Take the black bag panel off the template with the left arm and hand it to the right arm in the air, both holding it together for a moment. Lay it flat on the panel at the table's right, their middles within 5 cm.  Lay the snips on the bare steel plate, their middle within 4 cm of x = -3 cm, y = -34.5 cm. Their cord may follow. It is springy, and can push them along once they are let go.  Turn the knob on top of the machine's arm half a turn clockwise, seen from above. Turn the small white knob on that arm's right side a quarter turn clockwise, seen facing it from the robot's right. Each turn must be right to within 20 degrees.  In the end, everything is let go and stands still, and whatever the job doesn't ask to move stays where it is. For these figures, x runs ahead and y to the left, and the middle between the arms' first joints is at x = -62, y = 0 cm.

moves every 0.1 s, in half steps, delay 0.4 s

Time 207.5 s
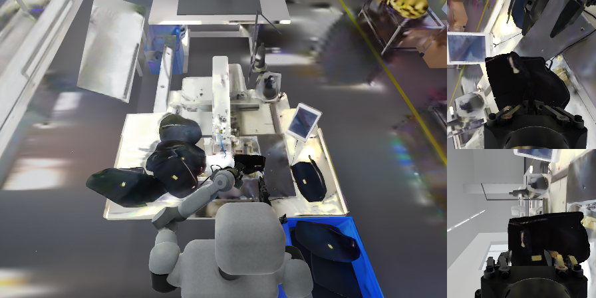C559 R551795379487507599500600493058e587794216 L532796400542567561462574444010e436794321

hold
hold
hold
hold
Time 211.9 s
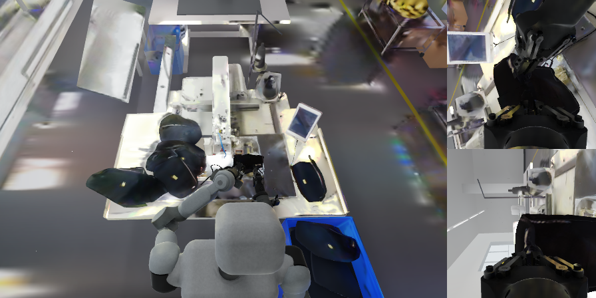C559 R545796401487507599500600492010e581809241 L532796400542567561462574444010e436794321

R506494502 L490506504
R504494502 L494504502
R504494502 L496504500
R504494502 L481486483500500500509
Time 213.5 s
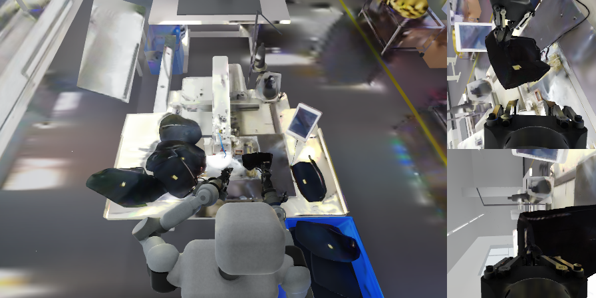C559 R560797407490508599499600492009e586809244 L511794389541559569469581449044e414794305

R572504528498506498492e529496523 L435526475508494496500
R547502518 L461516482504496498500
R547504518500506500492 L463516482504496498500e482500427
R557506523500508500492 L449514481508496494500e473492403
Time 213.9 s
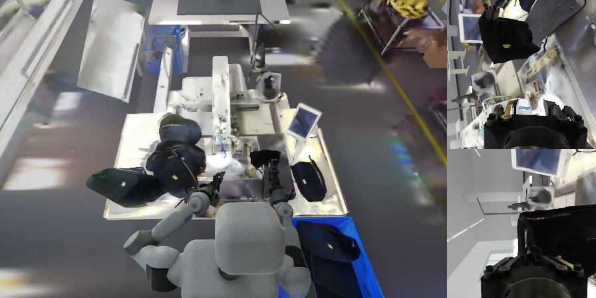C559 R571797412493508599498600492009e589809247 L500797386540554574473584453044e406796290

R569504527500510500492 L437528473508494494500
R545502518500506500492 L457516482504496498500
R545502518500506500492 L461520480502496498500
R557504523498508500492 L449514483510494496500
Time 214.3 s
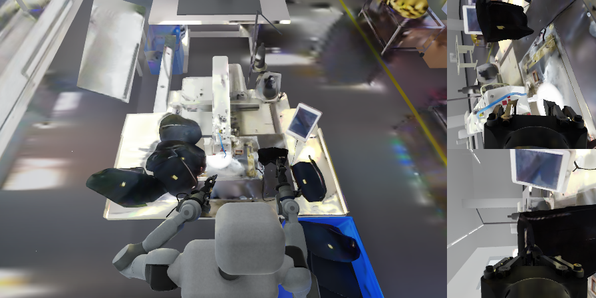C559 R583798416498508600499600492009e592808251 L491800382539549578477587457044e398794274

R571502526500510500492 L437528473508494496500
R547500518 L461520480e485472441
R547504518498506500492 L486512491e505498474
R557504523498506500492
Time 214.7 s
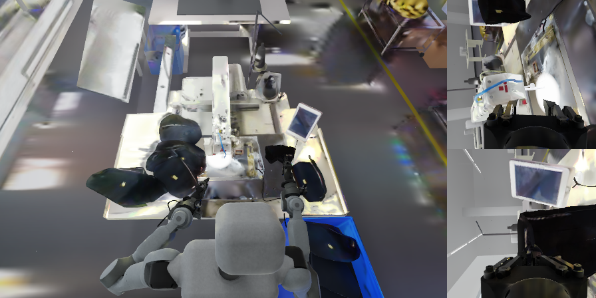C559 R593798420503509600498600491009e593808254 L480803379537543583482590461044e392788259

R572502528500508498492
R547502520500506498492
R547502518500506500492
R559504521500508500492
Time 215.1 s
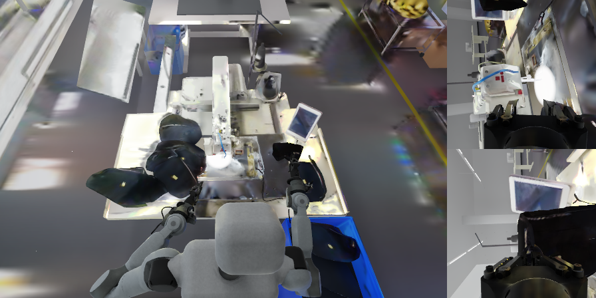C559 R604798424508509599497600491009e595808259 L475806377536541584483591463044e389783251

R573506524500510500492
R547502516500506500492
R547506512498504500492
R559512515498506500492
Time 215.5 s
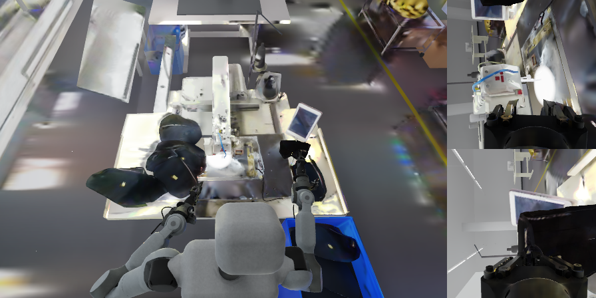C559 R616799428513509599498600491009e597808263 L475806377537541584483591462044e389783250

R577514516500508500492
R549508512
R548512508500504500492
R559514509500504500492
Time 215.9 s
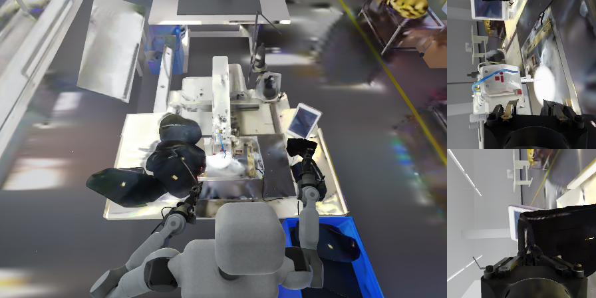C559 R627800431518509598497600491009e599807267 L475806377537541584483591462044e389783250

R575520510498506500492 Le508506494
R550512507e503498518 Le508506494
R541516486e500500496
R542528466498502502492
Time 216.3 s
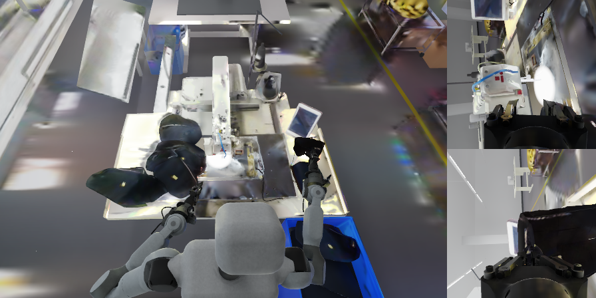C559 R638803434521509597497600491009e601806271 L475806377537541584483591462044e389784250

R544536462
R524532451496498500492
R509532437494496500492
R505534432494496500492
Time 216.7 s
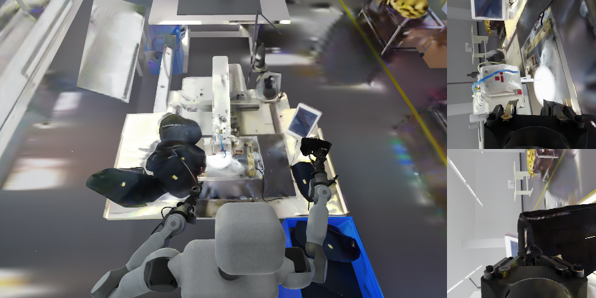C559 R647806432523509597497600491009e603805270 L475806377537541584483591462044e390784250

R501538434492492500492
R499546432490490500492
R503548434488490499492
R503548436488488499492
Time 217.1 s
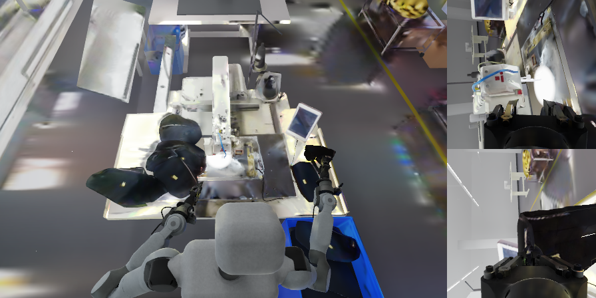C559 R651810421521511597497599489009e604804261 L475806377537541584483591462044e390784250

R503544436488486501492
R505544438488488501492
R507550440488488499492
R505554442488486499492
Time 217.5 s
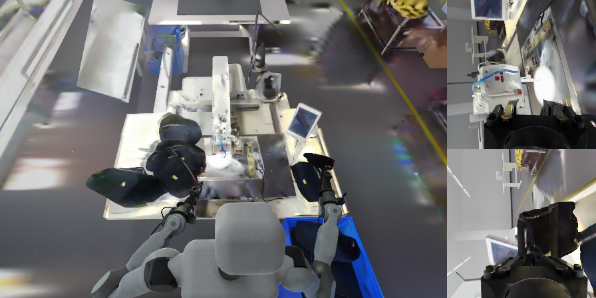C559 R650818408513518598498598482009e606801250 L475806377537541584483591462044e390784250

R507554444488488501492
R507556446488488501492e538456466
R505558448488488501492e547448470
R501564448486486499492
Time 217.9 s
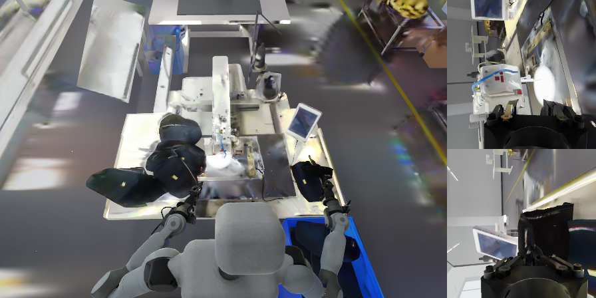C559 R650827397503525597500597475009e610796242 L475806377537541584483591462044e390784250

R502566450486488499492
R504568454488490501492e540456490
R500548468492492500492e544452496
R501550472490492499492
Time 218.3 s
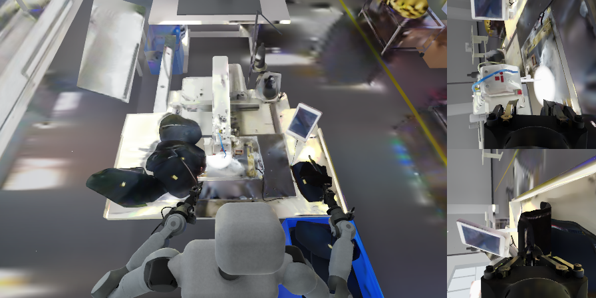C559 R650837387494531595502595469009e616789237 L475806377537541584483591462044e390784250

R501546476492494498492
R501546476494494500492e528470509
R499526488e534464508
R501528486494496498492
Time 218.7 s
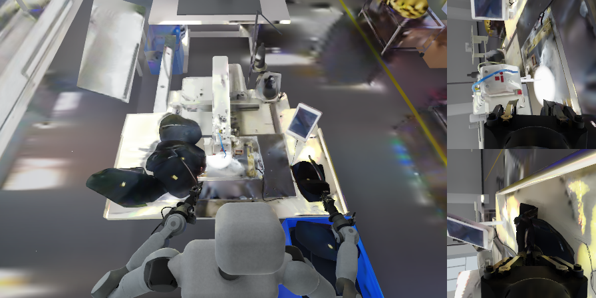C559 R650846381488536592505593464009e622782235 L475806377537541584483591462044e390784250

R499526486494496498492
R499526486e522476509
R499522488e527470511
R499524486494496500492
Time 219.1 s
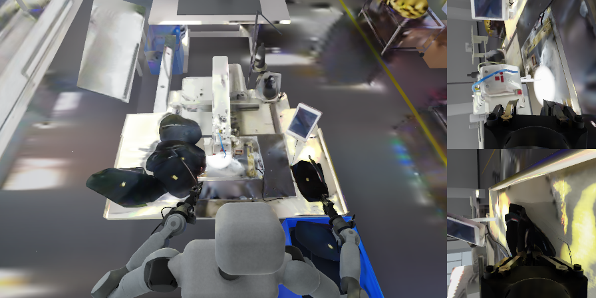C559 R651852378486538591506592462009e627777237 L475806377537541584483591462044e390784250

R501522486494496500492
R501518490
R500516492e519480513
R500512494e519478511
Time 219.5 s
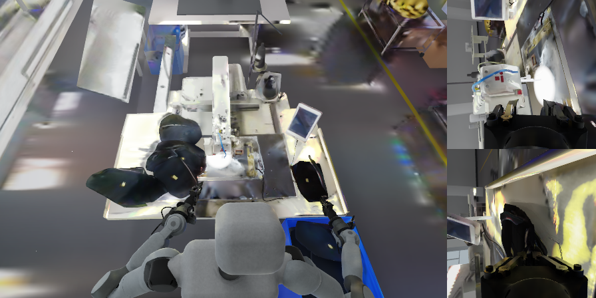C559 R650856376484540590506592461009e630774239 L475806377537541584483591462044e390784250

R500510492
R502506496
R500506496
R500506496
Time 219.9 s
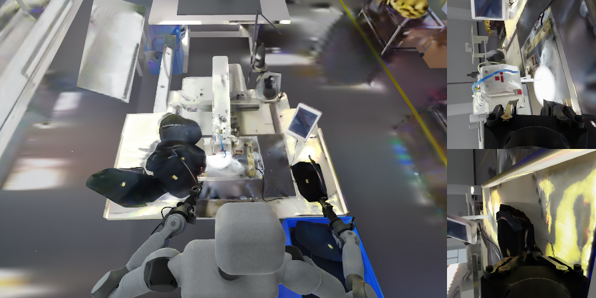C559 R650857375484540590506591460009e631772240 L475806377537541584483591462044e390784250

R500504496
R500504496
R500504498
hold
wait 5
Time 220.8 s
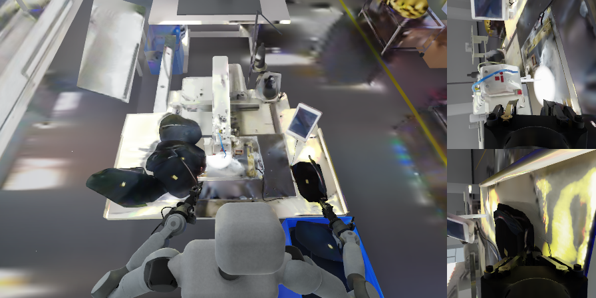C559 R650858375484541590506591459009e632771240 L475806377537541584483591462044e390784250

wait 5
R502500500500500500520
R502500500500500500520
R500500500500500500516
R498498500500498500505
hold
hold
hold
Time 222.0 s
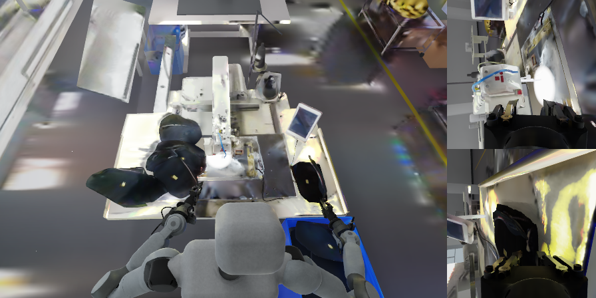C559 R651858375484541590506591459027e632771241 L475806377537541584483591462044e390784250

R505490478500500500505
R508478456500500500505
R510460451500500500510
R508444460500500500507e520426467
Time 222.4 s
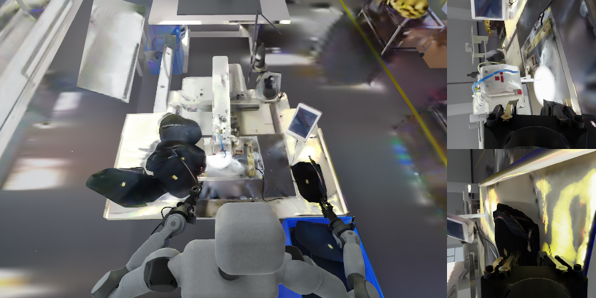C559 R651858375483541590507591459028e633770239 L475806377537541584483591462044e390784250

R505424474500500500512e525416473
R499416482498498498509
R500446492500498498506
R500480498
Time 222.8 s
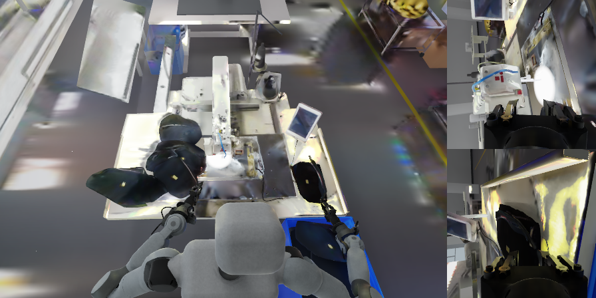C559 R653851367484540590505591460037e634763234 L475806377537541584483591462044e390784250

hold
R498496502
R498496502
R498496502
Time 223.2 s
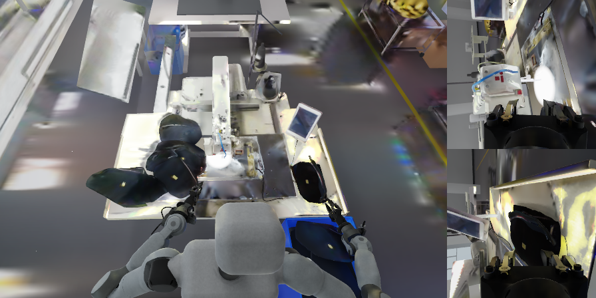C559 R653841364484541590507591459046e636753230 L475806377537541584483591462044e390784250

hold
R500498502498498496500e504494504
R504500510491490486500e515478517
R509500524483480471500e530458539
R510496540476472457500e541440562
R501494558471464447500e544428584
R488494577471458439500e543426608
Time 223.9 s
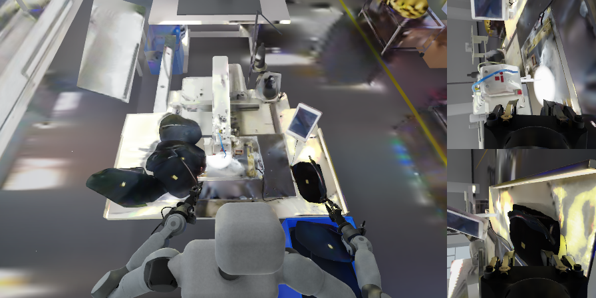C559 R653841365483544588511590457046e638750233 L475806377537541584483591462044e390784250

R467494600475452433500e537430632
R436500617477448433500e526442653
R397504633483446437500e510460668
R353508644491446440500e495484674
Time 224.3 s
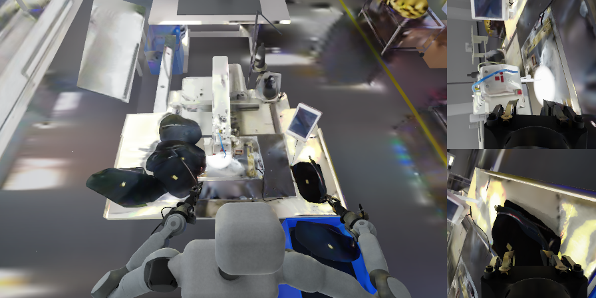C559 R656841374485567573552568448046e644739248 L475806377537541584483591462044e390784250

R309520638500446450500e477508671
R272524624506448462500e462530662
R255526600509454472500e449550647
R247524575511460481500e442562627
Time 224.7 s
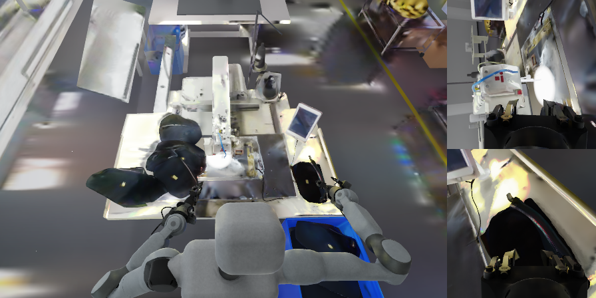C559 R642840399499579561591526467046e647731277 L475806377537541584483591462044e390784250

R260518550513468489500e441566603
R293514526512476495500e446562577
R338510512508482502500e457550552
R402506503504490502500e471530529
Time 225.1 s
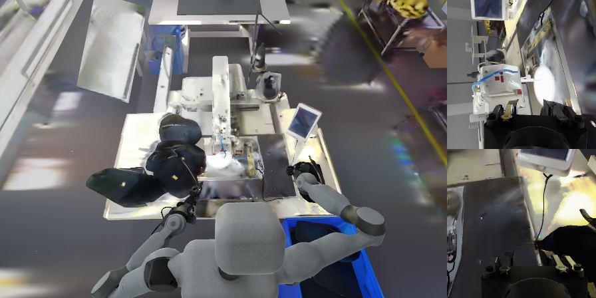C559 R599843422499575566600503498046e640738304 L475806377537541584483591462044e390784250

R460502500e489512513
R488500501
hold
hold
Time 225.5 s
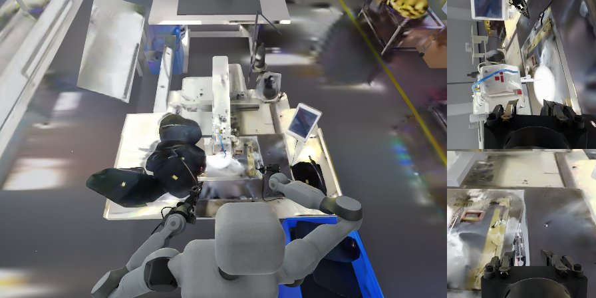C559 R568844426492571570599501511046e631747317 L475806377537541584483591462044e390784250

hold
R499520516502498502500
R497536530
R501534522
R497528516
R499526518
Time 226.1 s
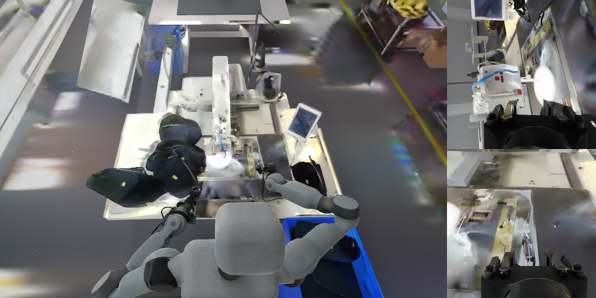C559 R566845427490569571599502512046e629749319 L475806377537541584483591462044e390784250

R501526516498498500500
R499522512
R500518508
R498518504
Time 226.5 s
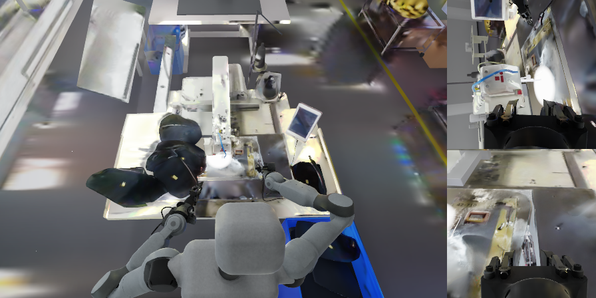C559 R566851432490570571599502512046e626751321 L475806377537541584483591462044e390784250

R498516506
R498516506
R498516506
R500514502
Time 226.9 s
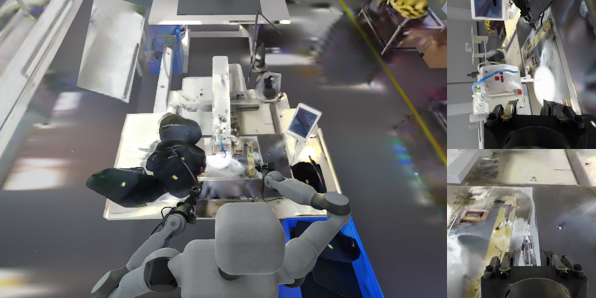C559 R566854434490570571599502512046e624753323 L475806377537541584483591462044e390784250

R500508500500498500460
R500504498500498500460
R502504498500500498466
R502504498500500500485
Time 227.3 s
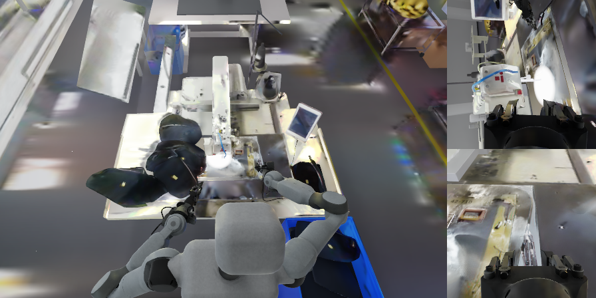C559 R566857436490570571599502512046e623754324 L475806377537541584483591462044e390784250

R498504496
R498502496
R498502496
R498502498
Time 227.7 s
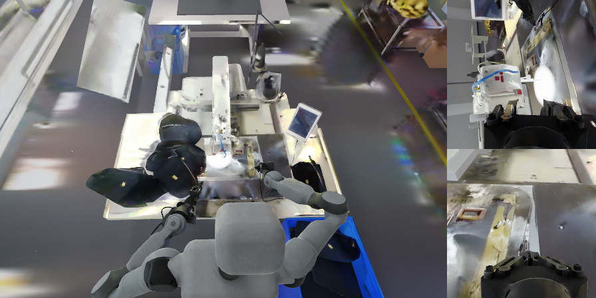C559 R566857436490570571599502513000e623754324 L475806377537541584483591462044e390784250

hold
hold
hold
hold
